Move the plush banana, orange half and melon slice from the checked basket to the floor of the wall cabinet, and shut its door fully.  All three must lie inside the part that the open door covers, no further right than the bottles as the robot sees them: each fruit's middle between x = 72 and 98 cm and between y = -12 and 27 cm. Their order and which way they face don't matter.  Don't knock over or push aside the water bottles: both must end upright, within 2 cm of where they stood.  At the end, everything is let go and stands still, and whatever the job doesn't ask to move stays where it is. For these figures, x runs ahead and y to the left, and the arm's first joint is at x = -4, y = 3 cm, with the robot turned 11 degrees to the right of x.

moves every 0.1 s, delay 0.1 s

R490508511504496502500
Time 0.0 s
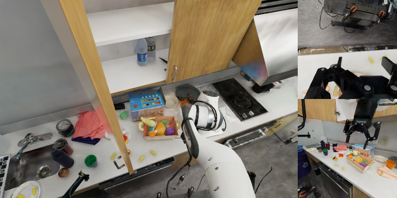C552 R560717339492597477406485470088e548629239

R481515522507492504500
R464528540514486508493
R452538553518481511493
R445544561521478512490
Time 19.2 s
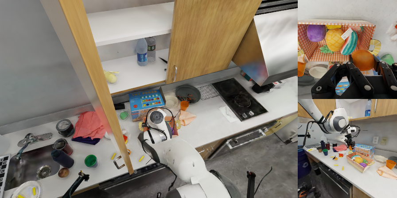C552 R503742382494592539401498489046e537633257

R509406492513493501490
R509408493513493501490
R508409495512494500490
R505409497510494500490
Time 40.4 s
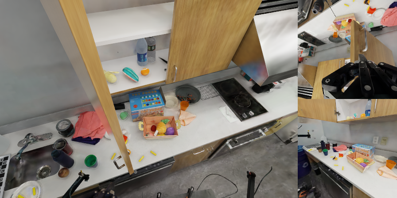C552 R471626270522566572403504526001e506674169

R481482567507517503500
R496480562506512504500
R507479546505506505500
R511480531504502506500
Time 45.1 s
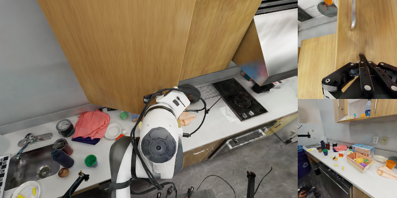C552 R512622354508553585400503507001e512645194

R508497572503485503500
R504495570503485503500
R501494568503485503500
R499494562503487503500
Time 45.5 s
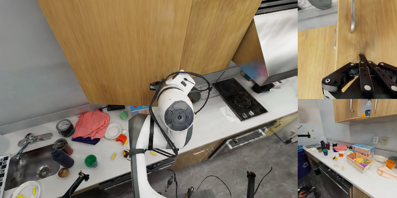C552 R515623374497551586400502495001e520636209

R497493558503488503500
R495492552503489503500
R494491547503490502500
R494491541503491502500
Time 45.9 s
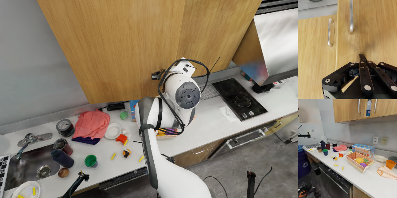C552 R514624390488550586401501486001e528631223

R494491536503492502500
R494491530503493501500
R495491526503494501500
R496491520503495501500
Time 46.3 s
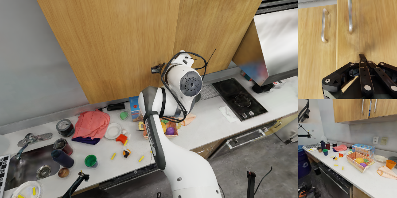C552 R513624400482549585402500479001e532629233

R497492516503496500500
R498492513503497500500
R499493511502498500500
R500493508
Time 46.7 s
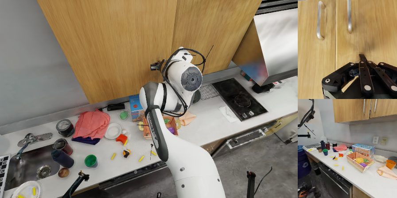C552 R511623404479549585403499476001e534629238

R501494506
R502494505
R502494505
R502494505
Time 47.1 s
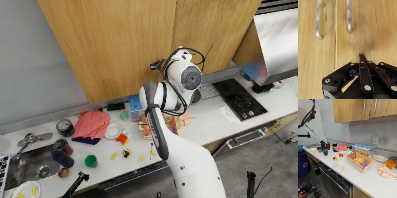C552 R511623405478549585403499476001e535629239

R502494505
R502494505
R502494505
R502494505
R502494505
R502494505
R502494505
R502494505
R505497489502499500514
R509500473502499500509
R513500458502499500536
R518500445502500500528
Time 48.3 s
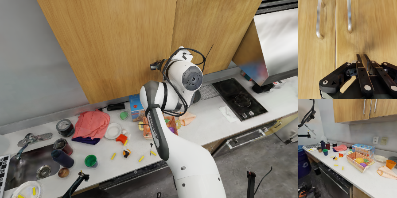C552 R511623404477548585403499475013e534629237

R522500437502501499540
R524502433501501499540
R523504438500501500540
R521506443499500500540
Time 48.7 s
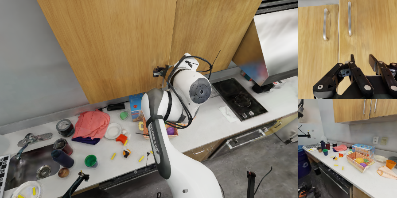C552 R515621391478547586403501475043e532630225

R516507458499500500540
R511507471499500501533
R507507481500499501524
R505506486500499501516
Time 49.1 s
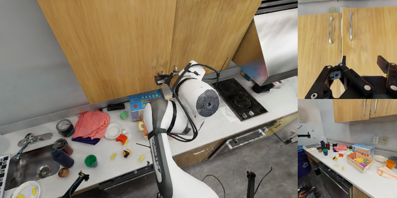C552 R518622382480547586403501476077e531631216

R506504489500499501507
R506502489
R505501490
R503501492
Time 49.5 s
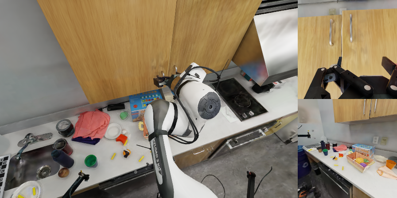C552 R519623381479547586403501476089e531632214

R500501494
R499501497
hold
hold
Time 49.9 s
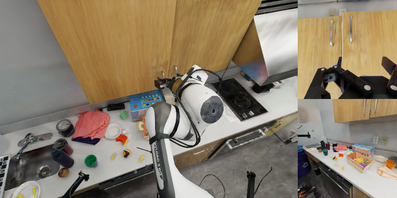C552 R520623379479547586403500475089e531632212

R500500503
R500500503
R500499503
R500499503
R500499503
R500499503
R500499503
R500499502
R500498502
R500497502
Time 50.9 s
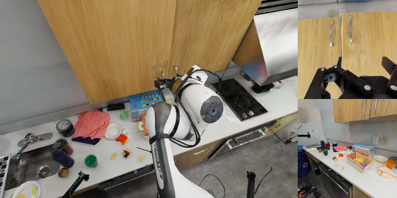C552 R520624379478547586403500475089e531632212

R500497501
R500498501
hold
hold
hold
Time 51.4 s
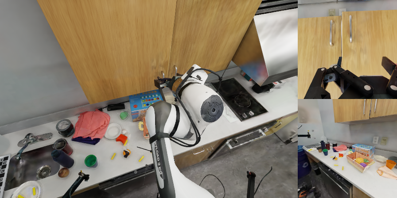C552 R520623379478547586403500475089e531632213

hold
hold
hold
hold
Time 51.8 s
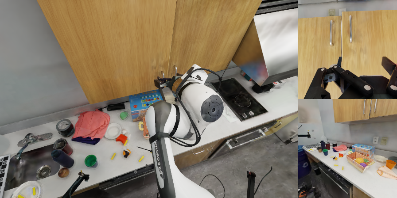C552 R520623379478547586403500475089e531632213

hold
hold
hold
hold
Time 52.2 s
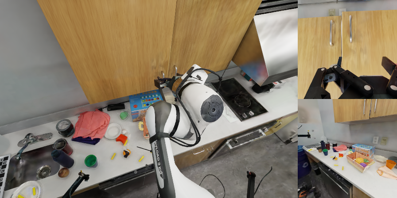C552 R520623379478547586403500475089e531632213

hold
hold
hold
hold
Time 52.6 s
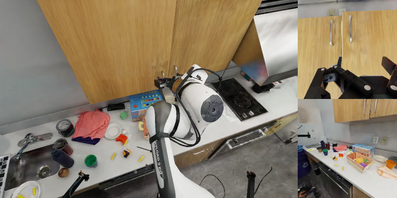C552 R520623379478547586403500475089e531632213

done
